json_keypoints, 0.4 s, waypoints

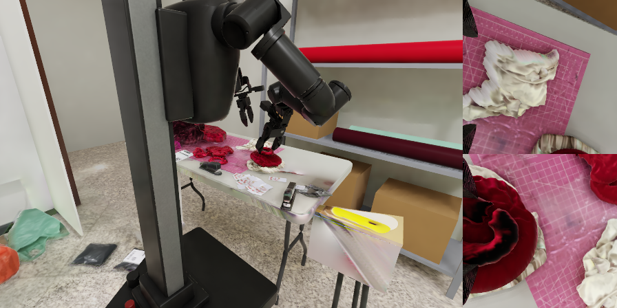R 365 -27 69, 12 39 -91, 95 -30 0, 68. L 501 200 131, 12 -26 -96, -91 -42 0, 92. Camera -487 -668 468, 65 67 -36, 72 -70 0
{"right": {"points": [350.3, -73.3, 178.6, 323.0, -13.7, 68.8, 406.9, -40.4, 68.8]}, "left": {"points": [486.9, 231.4, 246.2, 449.9, 176.6, 131.4, 551.9, 223.4, 131.0]}}

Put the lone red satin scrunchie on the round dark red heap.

{"right": {"points": [350.0, -71.8, 178.7, 311.2, -8.3, 69.0, 418.2, -42.4, 68.9]}, "left": {"points": [486.9, 231.4, 246.2, 449.8, 176.7, 131.3, 551.9, 223.5, 131.0]}}
